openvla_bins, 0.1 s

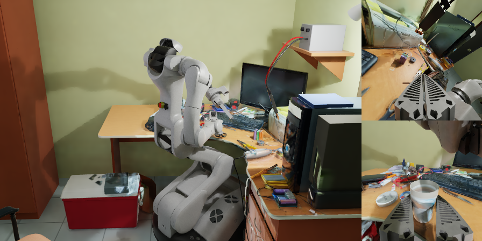R 195 36 2221, -4 0 100, 100 -1 4, 77. L 320 -24 2096, 51 74 -44, -40 -24 -88, 3. Base. Camera 848, 0 -94 -34

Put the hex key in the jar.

128 128 128 128 128 128 80 120 123 130 122 127 129 1 128 128 128
